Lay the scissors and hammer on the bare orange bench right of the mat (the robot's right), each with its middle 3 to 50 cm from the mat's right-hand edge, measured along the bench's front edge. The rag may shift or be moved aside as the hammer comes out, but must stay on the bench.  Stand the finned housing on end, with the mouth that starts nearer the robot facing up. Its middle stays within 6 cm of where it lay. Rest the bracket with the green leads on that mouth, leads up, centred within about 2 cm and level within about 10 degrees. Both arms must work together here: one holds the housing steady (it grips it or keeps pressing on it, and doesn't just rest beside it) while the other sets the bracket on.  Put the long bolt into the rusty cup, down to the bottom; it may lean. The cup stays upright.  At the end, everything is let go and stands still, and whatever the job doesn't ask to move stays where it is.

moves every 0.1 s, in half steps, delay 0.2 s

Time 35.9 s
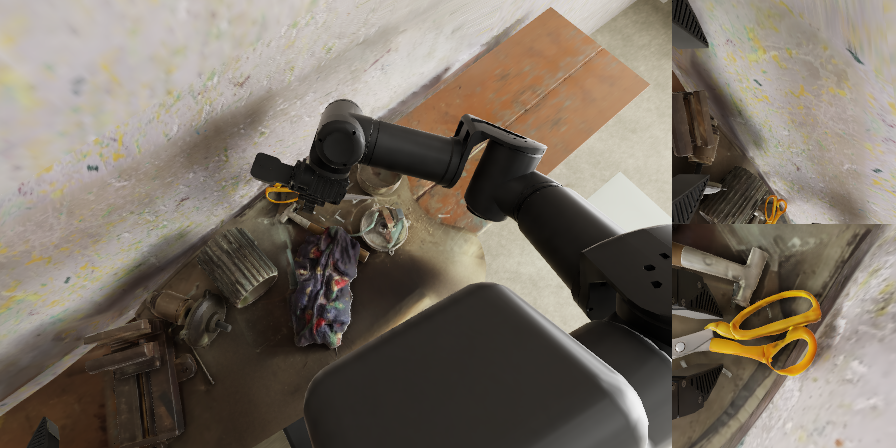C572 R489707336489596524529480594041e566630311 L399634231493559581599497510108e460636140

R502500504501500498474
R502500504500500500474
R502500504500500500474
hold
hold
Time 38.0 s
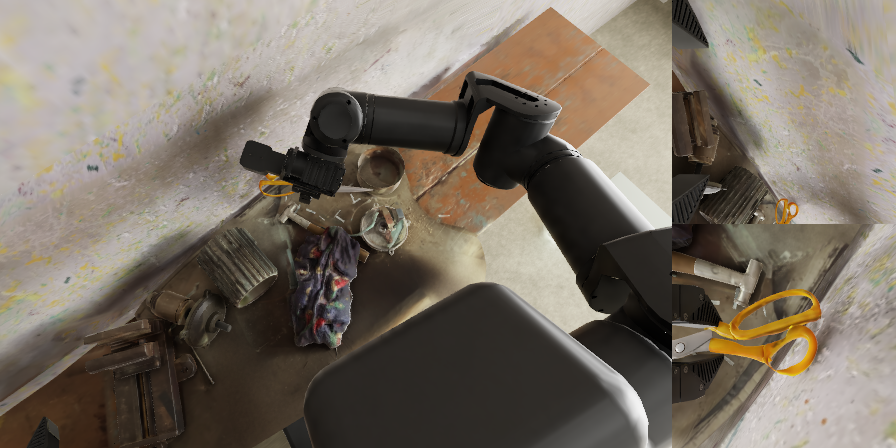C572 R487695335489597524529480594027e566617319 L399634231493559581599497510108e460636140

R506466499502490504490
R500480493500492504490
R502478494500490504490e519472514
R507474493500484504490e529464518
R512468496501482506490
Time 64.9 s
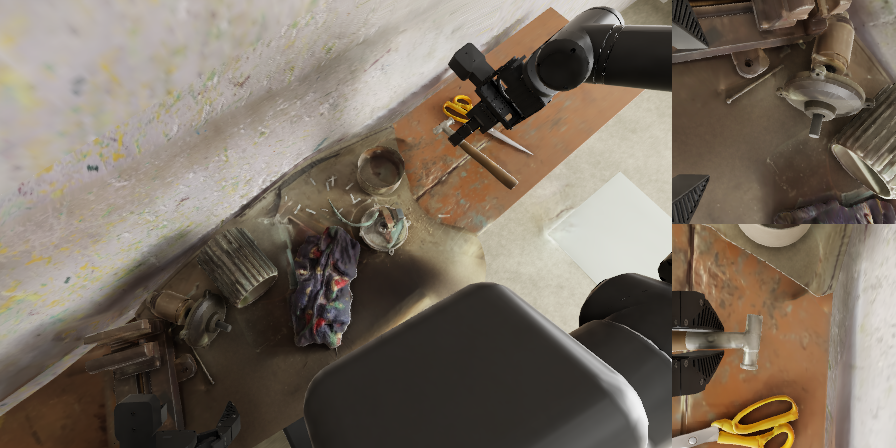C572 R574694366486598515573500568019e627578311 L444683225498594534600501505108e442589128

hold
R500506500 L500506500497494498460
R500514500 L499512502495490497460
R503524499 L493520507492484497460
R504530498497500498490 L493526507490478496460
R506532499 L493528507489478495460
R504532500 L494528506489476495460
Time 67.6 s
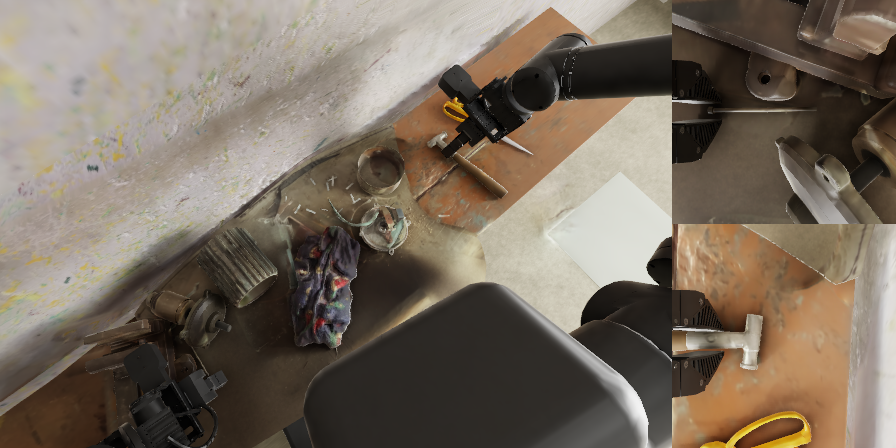C572 R574708367488598513573500568025e618580317 L440708229497600503580500560012e411596159

R502502497 L497502498500500500493
R500502496 L498502496500498500493
L497502498
L497502498
L497502498
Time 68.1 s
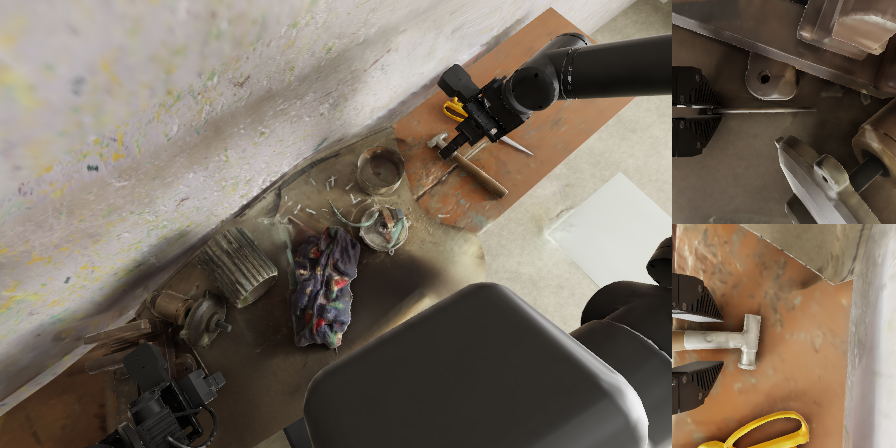C572 R574708367488598513573500568040e618580317 L440708229498600503580500560008e411596158

L497502498
R500492500 L499496494
R500482500 L500490493
R498472503 L503482495
R496468502502496501500 L507478500
R496468502 L506478502
R495468497502492504500 L507476500507502500493
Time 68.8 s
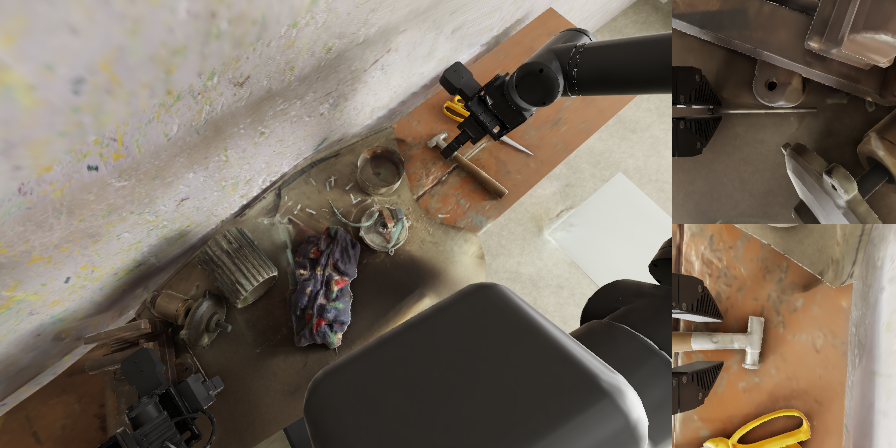C572 R574705366488599512572500569040e620579316 L440707227497600502580501560008e413596155

R493468496503488507500 L507474500510502499493
R493470493505488508500 L510474499510500499493
R493470493505486508500 L507472500515500498493
R490470489504482509500 L510470499520502498493
R491470492504482509500 L508470495520502498493
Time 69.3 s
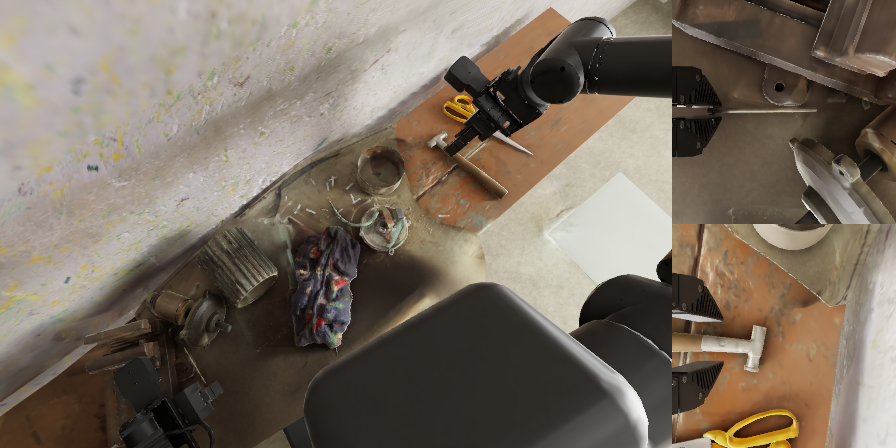C572 R574698364484598513566501575040e627579310 L442701226498600508580497559008e420596147

R492470490504484509500 L511468498521502497493
R491470492506484509500 L508468498521502497493
R489470491506482509500 L508466498522502499493
R487478494505488508500 L506476499514500500493
R488478497505490508500 L509478501512502496493
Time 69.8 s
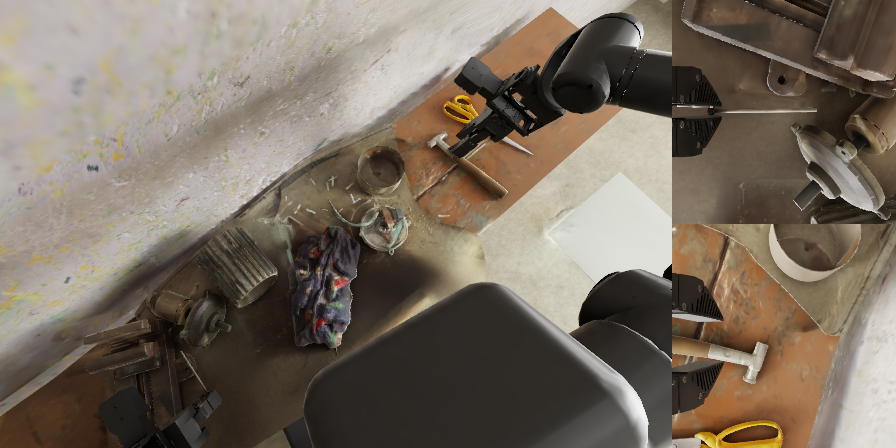C572 R573692361476596513552502585040e636586301 L444694225500596526581485556008e436593132

R493476493503484507500 L510472504515504495493
R492472490504484509500 L509468501517504496493
R494480494503490507500 L506478502511502498493
R494482491503490507500 L507478504508502498493
R495478490503484507500 L511472509510504495493
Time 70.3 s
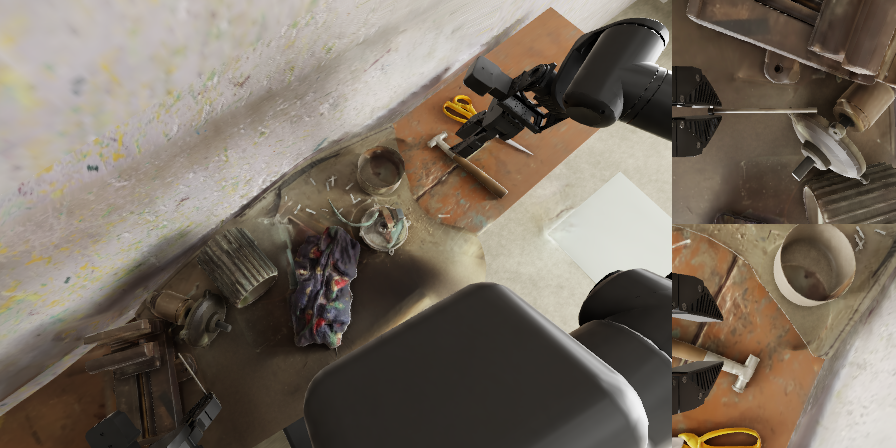C572 R572687359469594512541502591040e641595293 L446689225504592538582475552008e449589125

R494476487505482508500 L512470507512506496493
R498484492504488505500 L507480504508504498493
R498484492503490507500 L508480505508504495493
R496478491503486507500 L512474507510506495493
R496476488503484507500 L510470506510506495493
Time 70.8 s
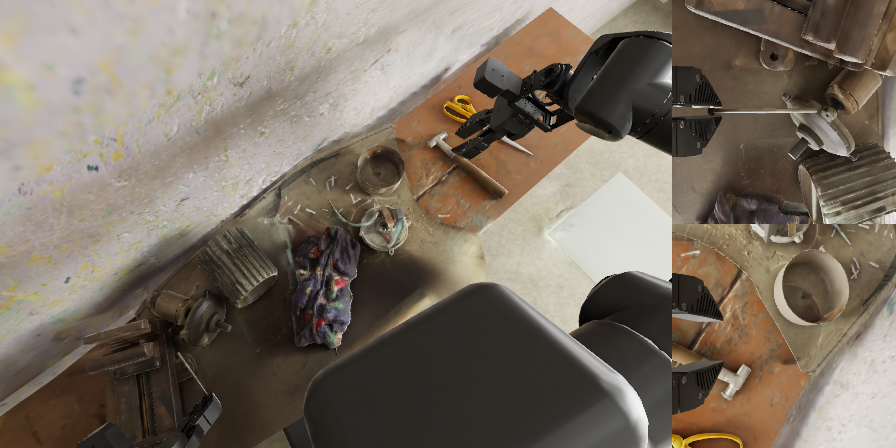C572 R570682356463592510529501596040e644598286 L448683226508589545582468547008e455586123

R498484492502488504500 L508478505507504497493
R501494498 L504486505
L507488504504502498493
L507488504
L503490502504502498493
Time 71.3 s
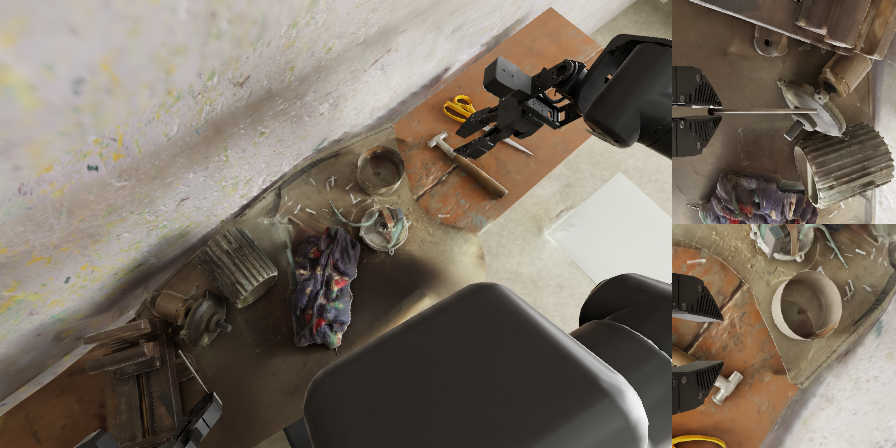C572 R570679354459591508520500598040e646599283 L450679227513586550583463542008e459584122

L504490505
L502492504
L503492502503502499493
L505492503
L503492502503502499493
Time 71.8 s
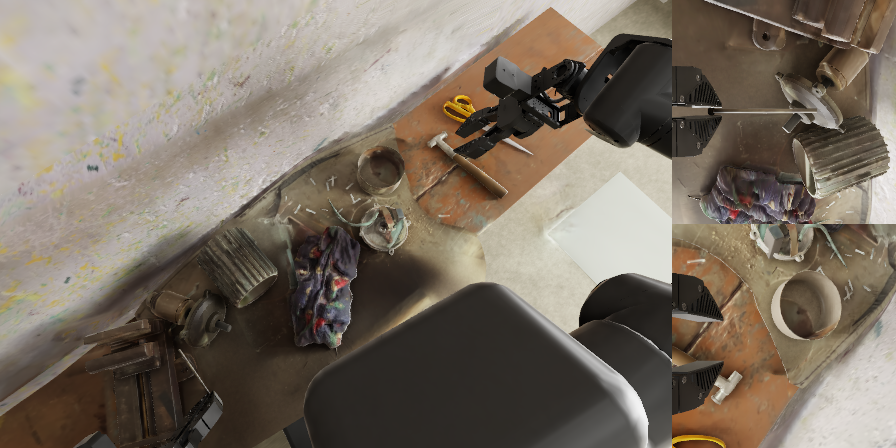C572 R570678354459591508520500598040e646599283 L450677227515585551583461541008e460584122

L505492503
L503492502504500498493
L504492505
L502492504503502499493
L502492504
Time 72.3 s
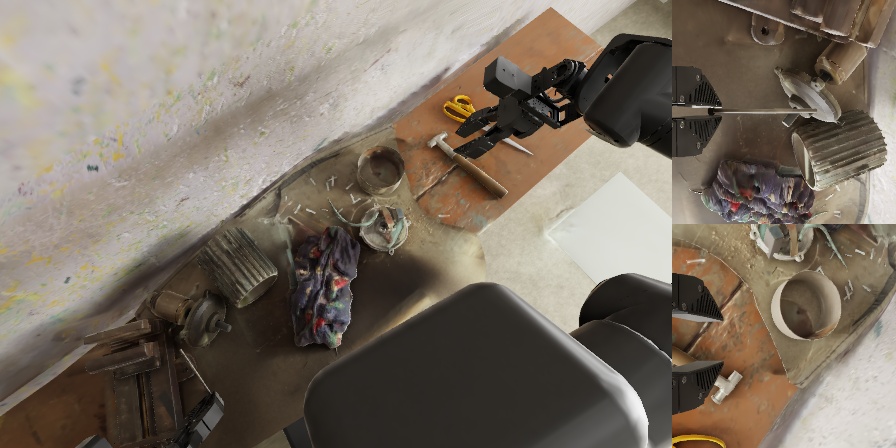C572 R570678354459591508520500598040e646599283 L451676227516583553582459539008e461583121

L502492504503502499493
L503494502
L502496501
L501496503
L502496504
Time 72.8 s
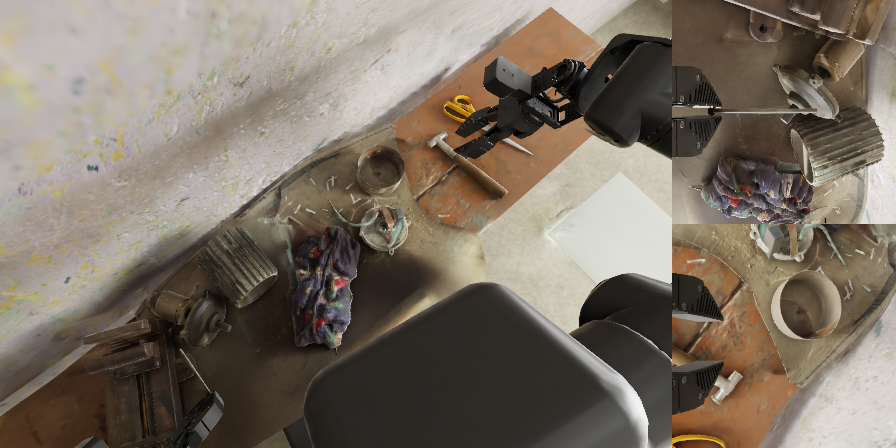C572 R570678354459591508520500598040e646599283 L452675227517583554583458538008e462583121

L503496502
hold
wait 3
L502500504e500504500
L506502513506502499493e498518499
L511502528510506499493e497534501
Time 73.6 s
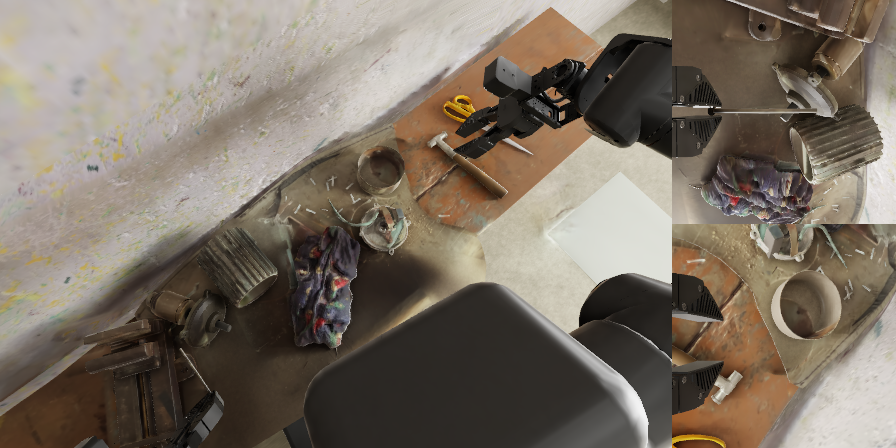C572 R570678354459591508520500598040e646599283 L452674228517582554583458538008e462584121

L518502542515508498493e492552502
L525502554518512497493e490568505
L532502565521514497493e485580512
L537498576525518497493e481590519
L548494582525522497493e476596527
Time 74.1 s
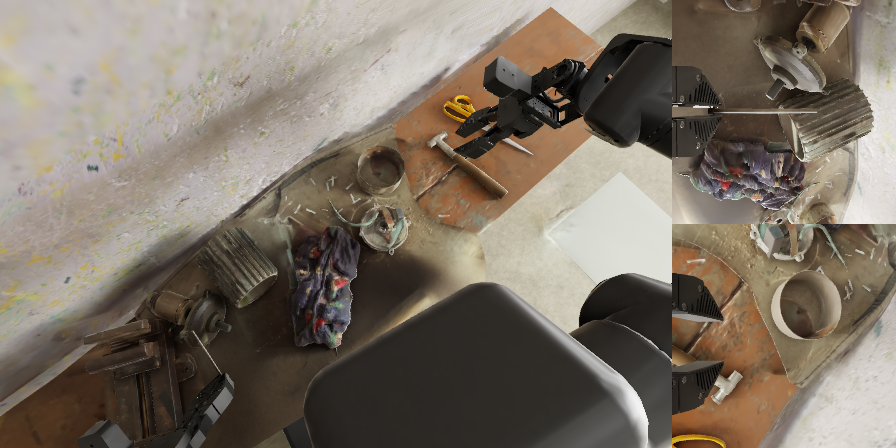C572 R570678354459591508520500598040e646599283 L456675237522576561584454527008e460595122

L553492585526526500493e469600537
L558490588528530501493e466598547
L563488587527534503493e461596558
L564486585525536509493e456588567
L563486580526536512493e451578573
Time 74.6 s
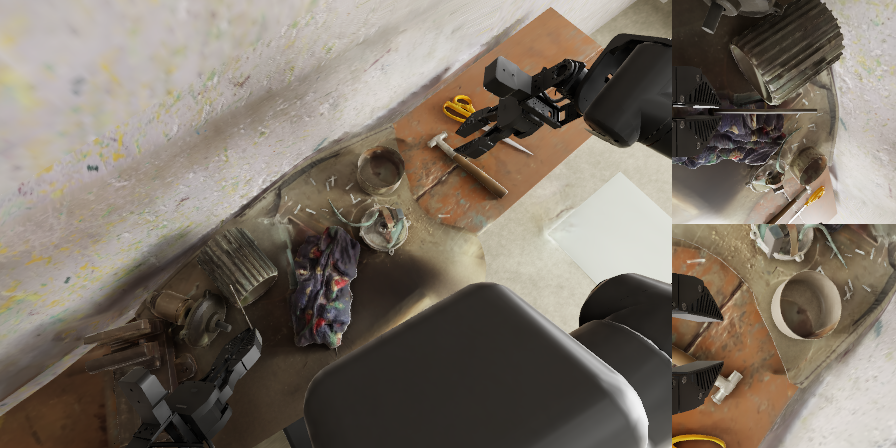C572 R570678354459591508520500598040e646599283 L469674257537561570587451496008e454617131

L564488571522538514493e451568578
L558492562520538517493e448558583
L549494557518538521493e447546585
L543500548514534523493e448534583
L533504542513532525493e451522578
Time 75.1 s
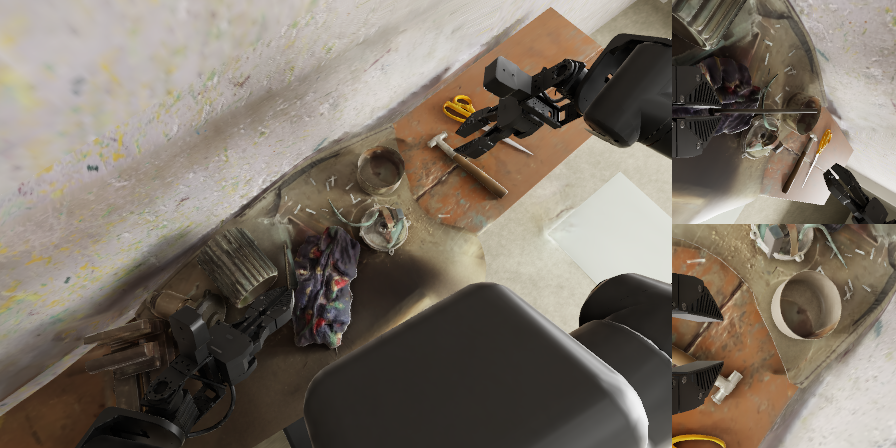C572 R570678354459591508520500598040e646599283 L484672274553554566585467459008e442635149

L525508532510530525493e452512572
L513512527507526526493e457504565
L507512523507522523493e462498556
L500512519505518522493e468496546
L496512514504514519493e475494536
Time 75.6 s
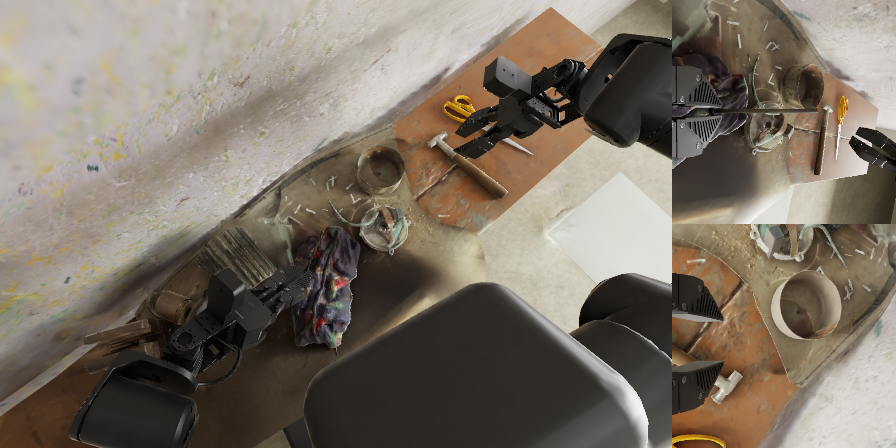C572 R570678354459591508520500598040e646599283 L490673283556560557576489436008e431639167

L495508511503510514493e481494526
L496506507502506508493e489496514
L496504502e494498506
L497504501
hold
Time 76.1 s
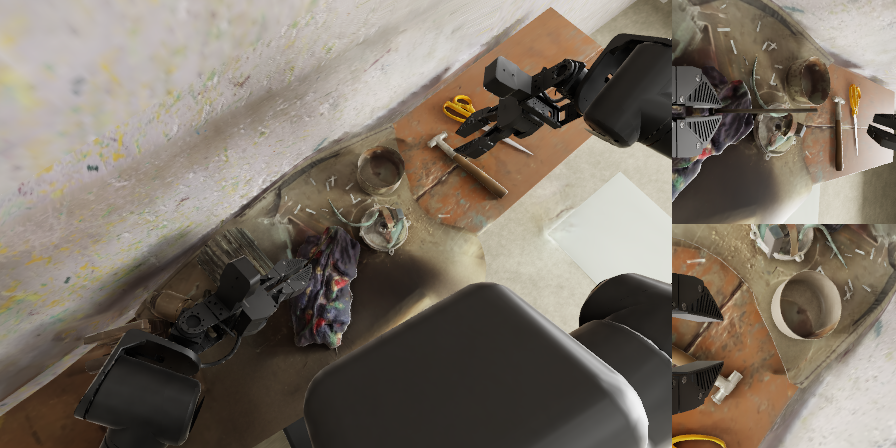C572 R570678354459591508520500598040e646599283 L489675286554565553570500429008e426639174

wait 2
R491490499503496499500e500492504
R460468496504480500500e494470525
R410442481506460502500e483444553
R357430453505440503500e463430581
R313432403502424508500e443434599
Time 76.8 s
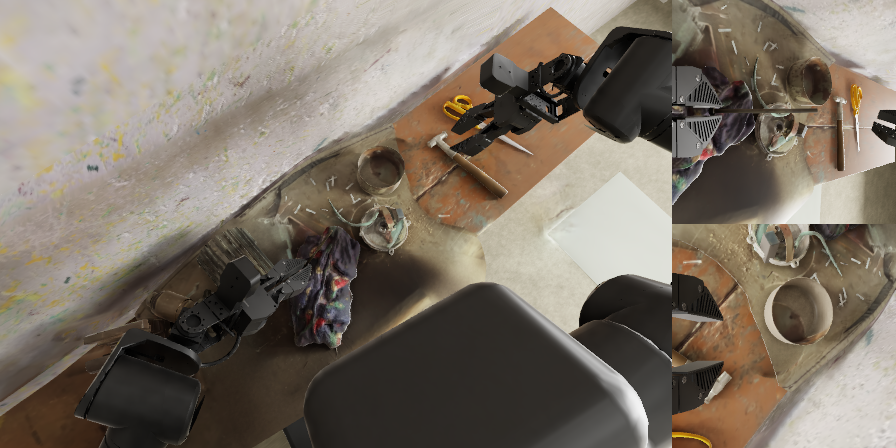C572 R564674354458590506511498599040e644595287 L489676286554566553570501429008e426638174

R288442349493416515500e422452605
R295450304486416519500e408476601
R326454289481424523500e407502583
R374458310480440520500e421516561
R429472373484462514500e449518536
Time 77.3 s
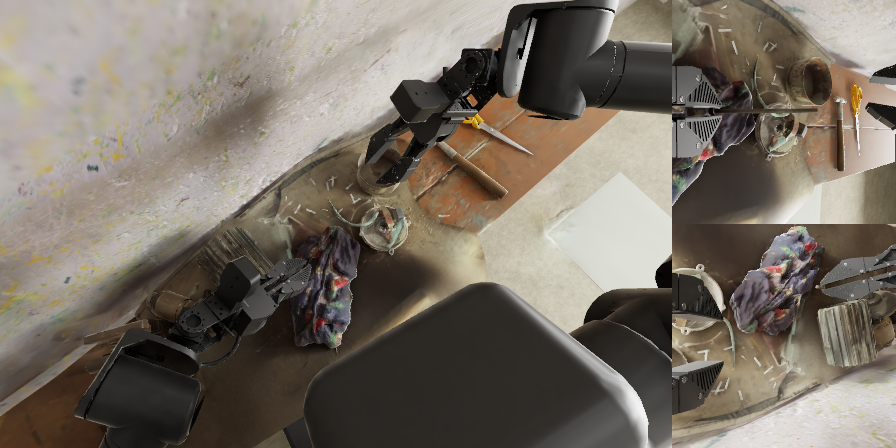C572 R517657322452584473448498585040e629583309 L489676286553566553570501429008e426638174

R473488445492484505500e479510515
R496498488
hold
hold
hold
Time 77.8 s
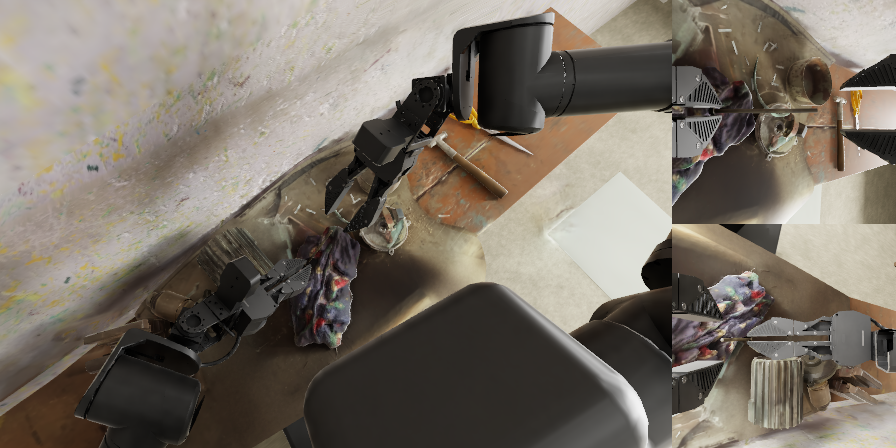C572 R504652301454577455430500571040e619586316 L489676286553566553570501429008e426638174

R498504496
R495508492
R492512490500500500495
R491514487500500500495
R491512487
R496508491
R497508493500500500495
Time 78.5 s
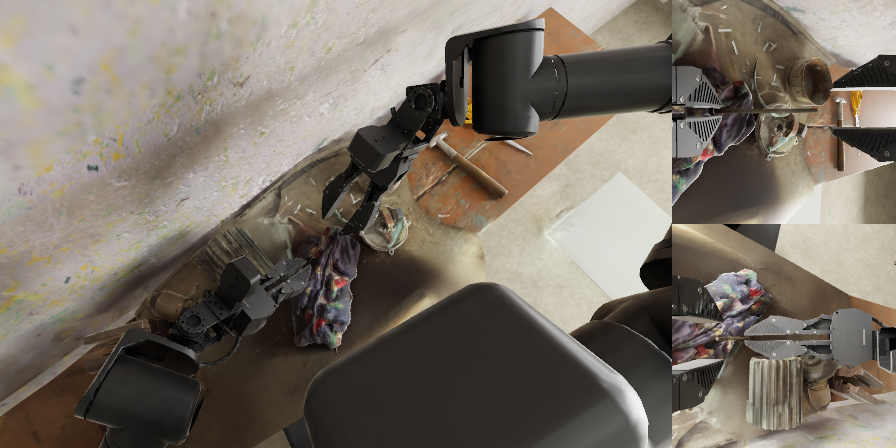C572 R502654300454577455430500571036e618586317 L489676286553566553570501429008e426638174

R495508492500500500495
R496510491
R496508491
R499506494
R499506494500500500494
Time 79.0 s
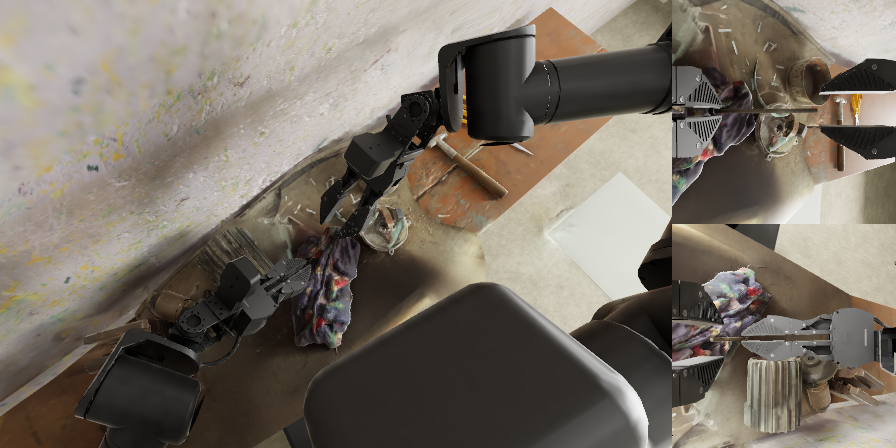C572 R501656298454577455430500572031e616587318 L489676286553566553570501429008e426638174

R496506495500500500494
R497506493
R496506495
R498506496
R498506496
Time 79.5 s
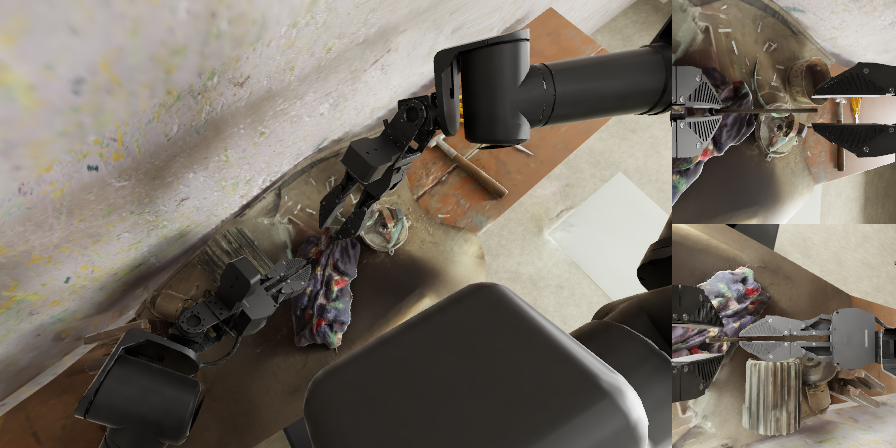C572 R500657297454577455430500571026e615587318 L489676286553566553570501429008e426638174

R499506497
R499506497500500500495
R497506498500500500495
R497506498
R497506498
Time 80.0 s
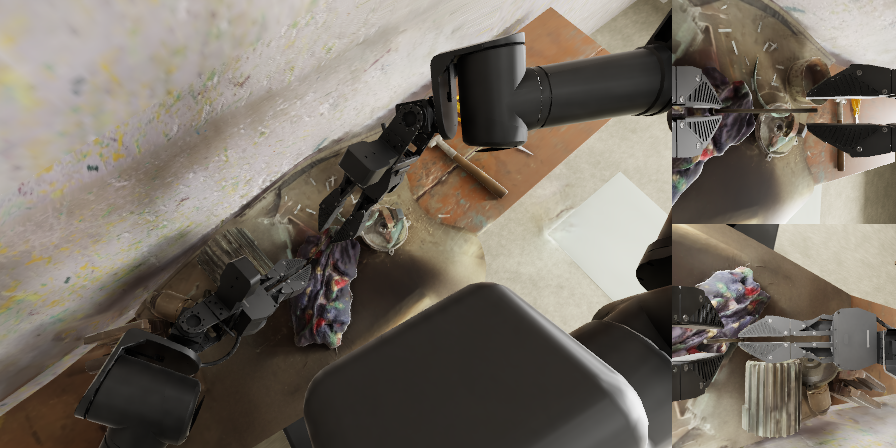C572 R500658296454577455430500571023e615588319 L489676286553566553570501429008e426638174

R497506498
R497506498
R498506499
R498504499
R500504500500500500479
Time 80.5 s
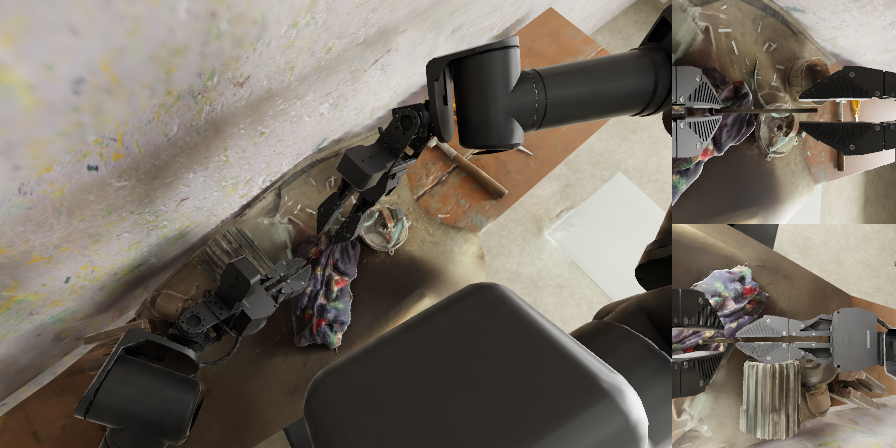C572 R499659295454577455430500571021e614588319 L489676286553566553570501429008e426638174

R500502500500500500479
R500502500500500500486
hold
hold
hold
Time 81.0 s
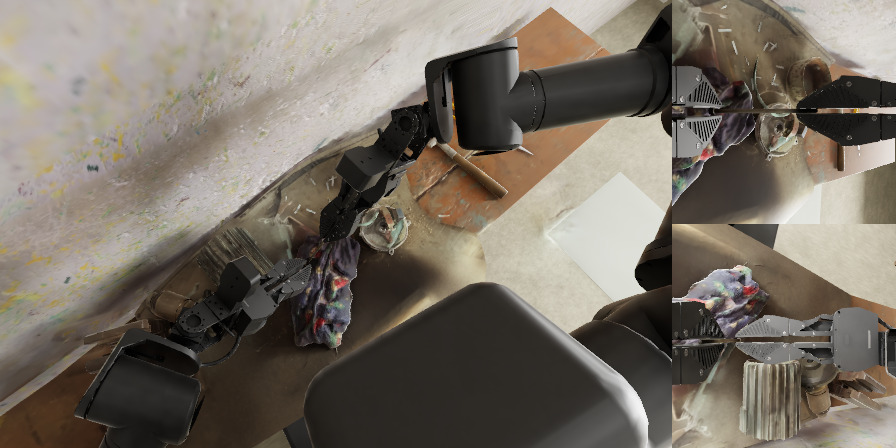C572 R499660295454577455430500571004e614589319 L489676286553566553570501429008e426638174

L500500500500500500533
L500500500500500500533
L500500500500500500527
L500500500500500500511
hold
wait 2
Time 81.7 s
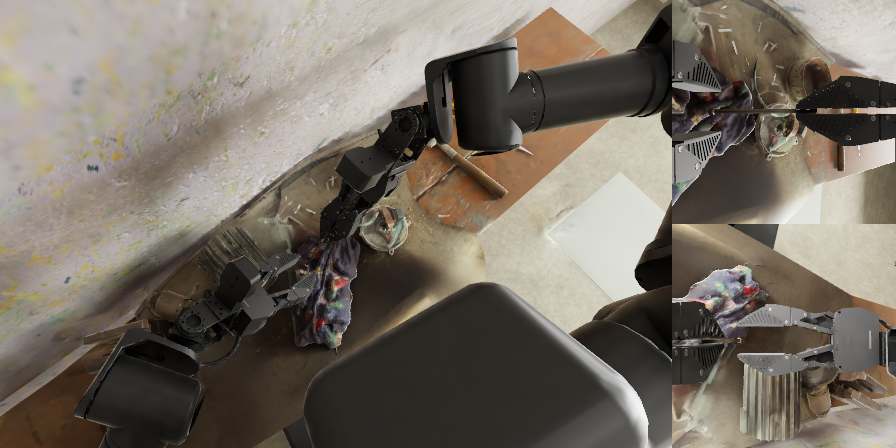C572 R499660295454577455430500571004e615589319 L489676286554566553570501429039e426638174

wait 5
R507504523497510501497e514502492
R527516585493536503497e552506469
R568536661492566505497e594506437
R626554712493586503497e616498410
R681560718498592499497e613484396
R697552683500580496497e590472403
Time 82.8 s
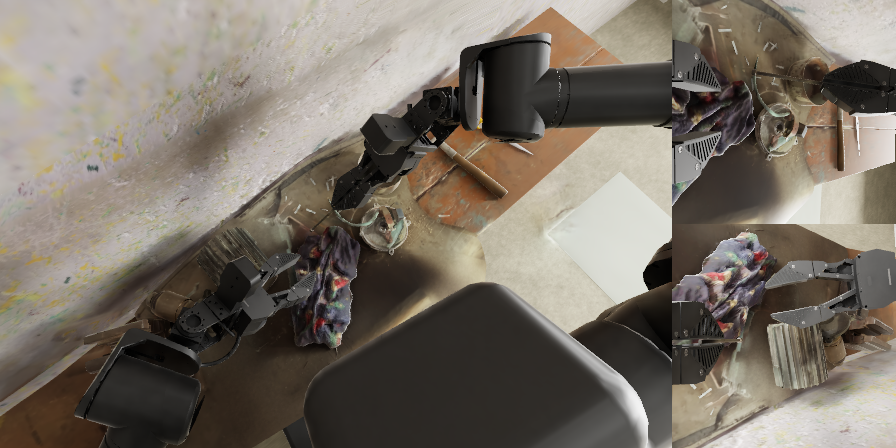C572 R507664317439573469455500589004e625589312 L489676286554566553570501429039e426638174

R652534612502552494497e553476434
R569516544502522497497e521490471
R516502505
R498498499
hold
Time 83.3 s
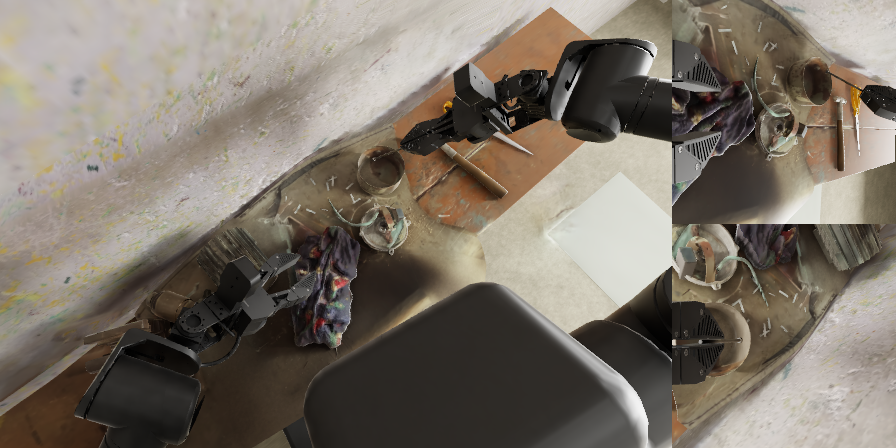C572 R539673349434575501501500600004e641585295 L489676286554566553570501429039e426638174

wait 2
R499506497 L495500497505498508500
R501512498 L490502494508494517500
R501524498 L490502486513492525500
R502532501 L490502482515490528500
R501534498 L492504479514490530500
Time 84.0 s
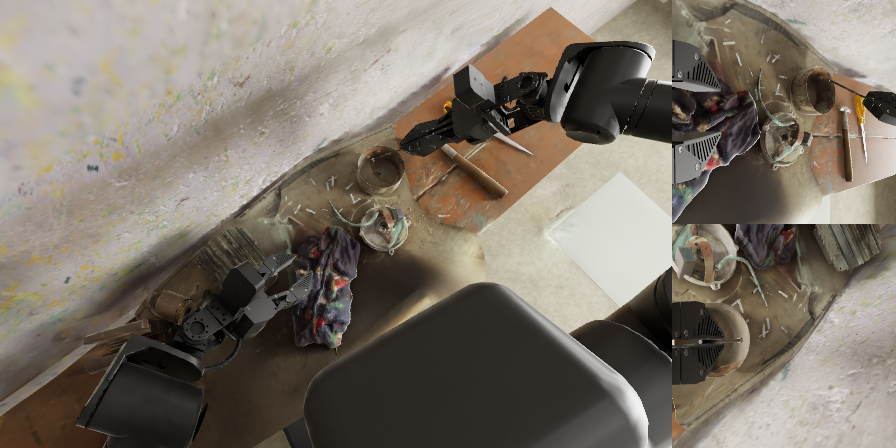C572 R538674349433574501501499600004e641586295 L486676286545567559572511432039e425637172

R503534499 L492504479516492531500
R503534499 L494502480516492531500
R503534499 L495506478514492530500
R504534498 L497504479515492528500
R504534498 L494506480514492530500
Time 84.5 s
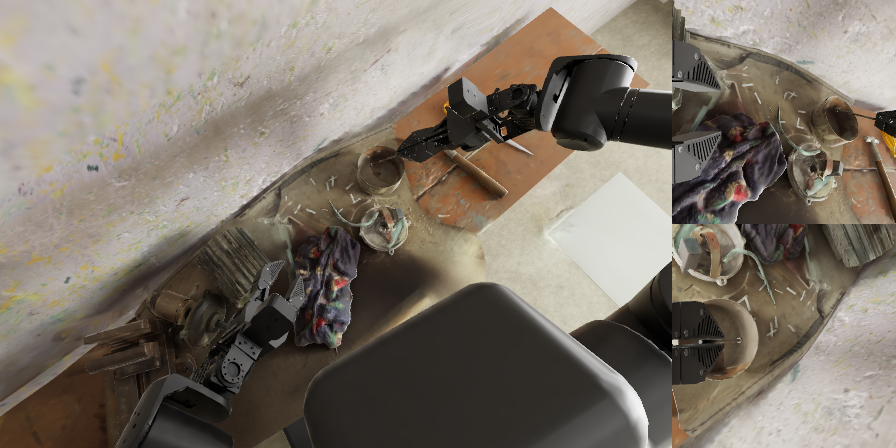C572 R538681349433574501501499600004e639588298 L481676283518566573571543444039e424633168

R503534499 L495508478514492530500
R501534498 L495508478514492530500
R501530498 L494510475514490530500
R504526498 L495510478514490530500
R503522499 L495516478512492529500
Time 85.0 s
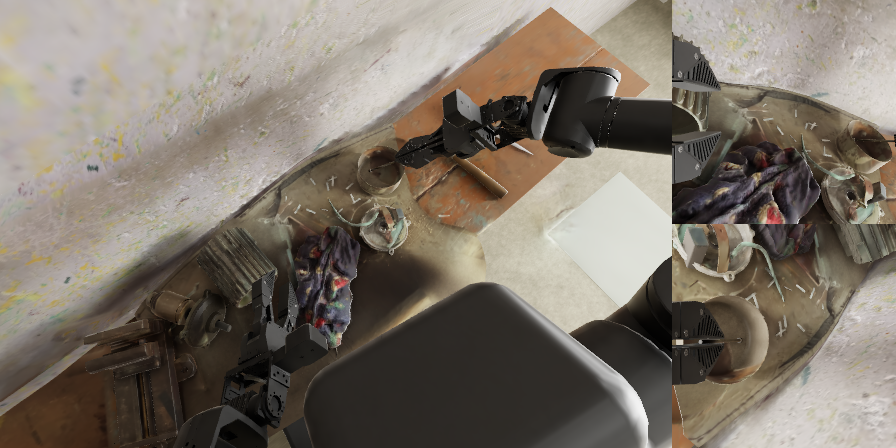C572 R538688349433574501501499600004e637590300 L475676280491555583559571460039e425635169

R503520499 L491514480514492530500
R503512499498500499533 L488516478515490533500e539528487
R503506499498500499533 L488516478515490533500e546528479
R502502501498500499527 L489526472511490531500
R500502500500500500511 L483518478513490532500
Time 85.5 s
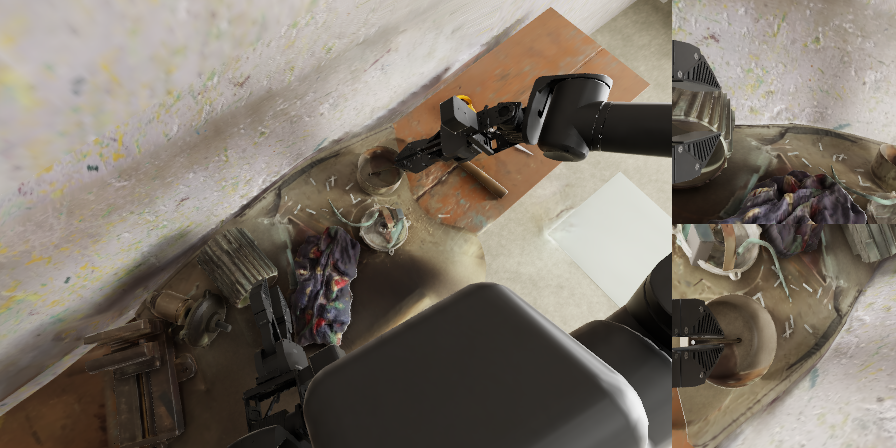C572 R538692349433575501501500600016e636591301 L470676276468534589538590479040e431642171

L482516479513490532500
L482514479515488533500e554516463
L489512488509492520500e545508462
R503498499 L489520484505494518500
R502494501 L481508486511492524500
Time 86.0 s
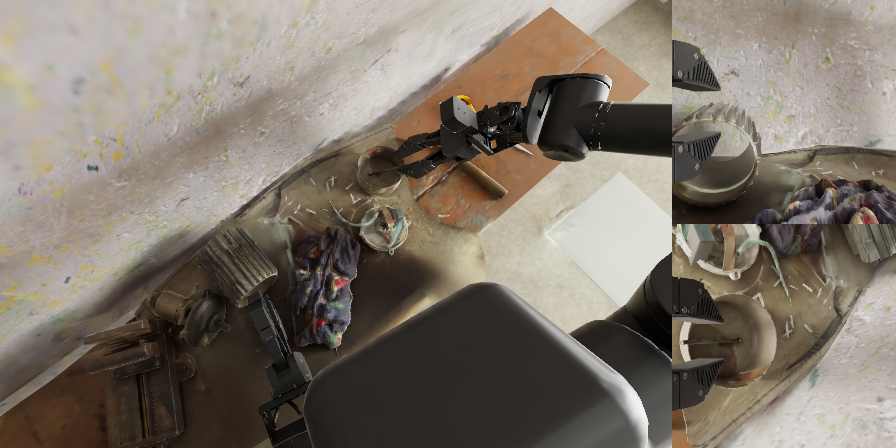C572 R538692349433575501501500600035e636591301 L466679272454511588513599494040e442647166

R500492500 L487510487509492520500
R497484501 L495508492503496507500e532502475
R498478499 L499504497e526496474
R499478502 L498508496
R499480502 L498504499
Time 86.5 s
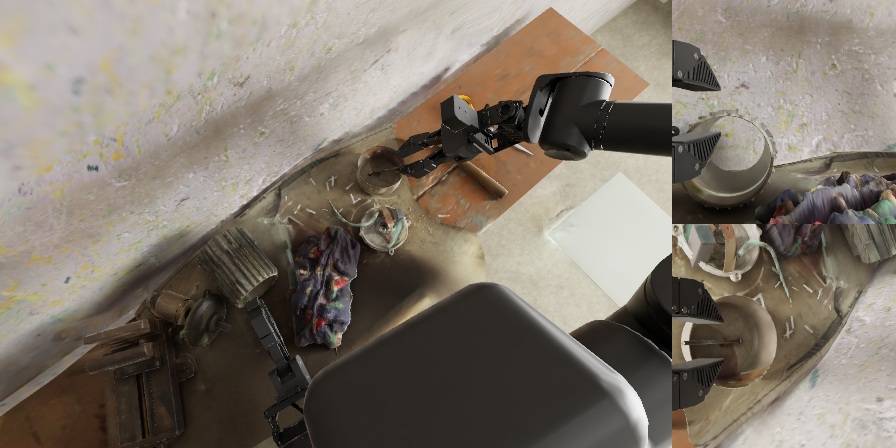C572 R539691348434575501501500600035e636591301 L463680270450499586500600501040e449648161

R497482501
R497482501 Le522496481
R497484501 Le525496476
R500486500 L499506494
R498486499
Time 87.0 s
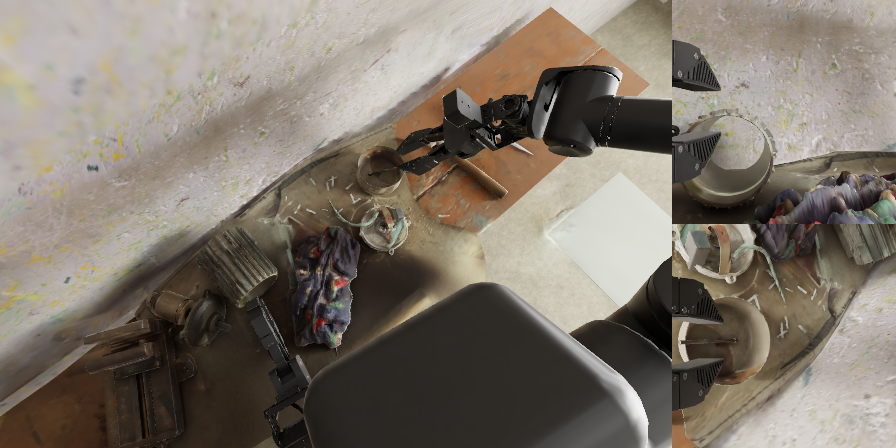C572 R539687349434575501501500600035e637589300 L463680270449499586500600501040e451647158

R500488500
R497488501 Le522496481
R499488502 Le524494477
R497488501 L498504496
R500490500
